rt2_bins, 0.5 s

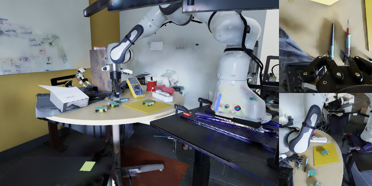R 678 167 35, -2 -1 -100, -97 24 2, 36. Camera -335 761 304, 77 -60 -21, -62 -79 -1

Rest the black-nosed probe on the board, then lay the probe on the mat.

0 128 127 122 129 128 130 150
